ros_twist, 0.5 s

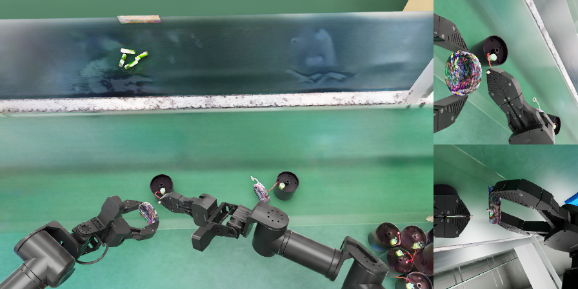R 473 174 111, 39 85 -35, 56 9 82, 1. L 430 224 103, 49 -51 -71, -75 -66 -4, 75. Camera 59 23 1210, 48 -1 -88, -3 -100 0

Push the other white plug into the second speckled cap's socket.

right_twist: {linear: {x: 0.000, y: 0.000, z: 0.000}, angular: {x: 0.00, y: 0.00, z: 0.00}}
right_gripper: {position: 0.000}
left_twist: {linear: {x: 0.008, y: -0.011, z: -0.006}, angular: {x: 0.01, y: 0.00, z: 0.00}}
left_gripper: {position: 0.060}
